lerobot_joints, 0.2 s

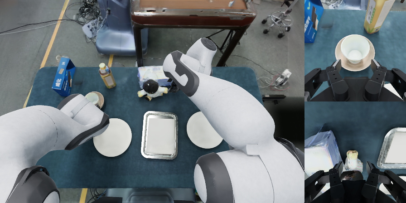R joints 8 34 -1 -94 26 127 36, 677 -102 139, -1 34 -94, -100 -2 1, 54. L joints -14 18 15 -130 -141 174 91, 550 322 97, 60 1 -80, 6 -100 2, 68. Camera 247 -24 905, 40 2 -92, 4 -100 0
{"right_j1.pos": 8.1, "right_j2.pos": 34.2, "right_j3.pos": -0.8, "right_j4.pos": -94.1, "right_j5.pos": 25.5, "right_j6.pos": 127.4, "right_j7.pos": 35.6, "right_grip.pos": 64, "left_j1.pos": -13.5, "left_j2.pos": 18.1, "left_j3.pos": 15.4, "left_j4.pos": -129.8, "left_j5.pos": -141.0, "left_j6.pos": 174.0, "left_j7.pos": 90.9, "left_grip.pos": 79}

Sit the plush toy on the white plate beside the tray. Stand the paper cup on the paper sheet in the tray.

{"right_j1.pos": 8.2, "right_j2.pos": 34.9, "right_j3.pos": -0.7, "right_j4.pos": -93.6, "right_j5.pos": 25.8, "right_j6.pos": 127.7, "right_j7.pos": 35.6, "right_grip.pos": 63, "left_j1.pos": -17.5, "left_j2.pos": 19.6, "left_j3.pos": 19.5, "left_j4.pos": -128.8, "left_j5.pos": -146.9, "left_j6.pos": 173.4, "left_j7.pos": 96.6, "left_grip.pos": 80}
